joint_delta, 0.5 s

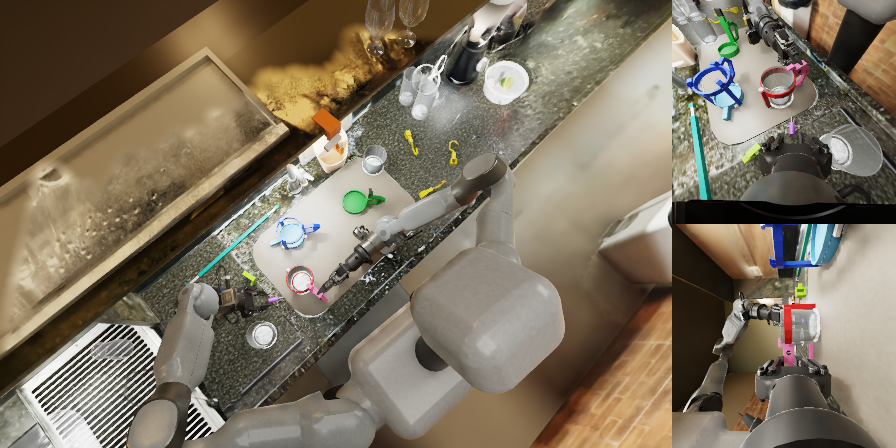R joints -3 40 -84 99 129 -19 -44, 272 88 70, -7 100 1, -1 1 -100, 26. L joints -54 -34 118 -97 -35 -13 52, 363 235 26, -20 -46 -87, -91 41 -1, 36. Camera 132 133 1272, 23 -18 -96, -62 -79 0

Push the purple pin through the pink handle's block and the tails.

R500500500500500500500474 L517490498497503506482501
